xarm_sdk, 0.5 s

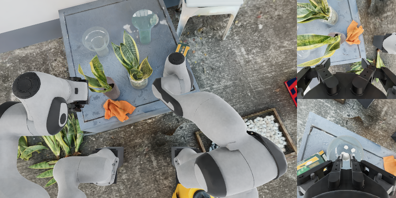R 452 -146 482, -2 0 -100, -66 76 1, 18. L 325 278 721, 20 2 -98, -98 -1 -20, 85. Camera 127 -37 1394, 26 2 -97, -1 -100 -2
right.set_servo_cartesian([452.5, -146.1, 482.1, 179.4, -0.8, -139.1])
right.set_gripper_position(176)
left.set_servo_cartesian([325.3, 277.7, 720.6, -168.3, 1.1, -89.1])
left.set_gripper_position(849)

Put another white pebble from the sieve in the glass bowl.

right.set_servo_cartesian([466.1, -138.1, 474.3, 180.1, -0.1, -139.1])
right.set_gripper_position(0)
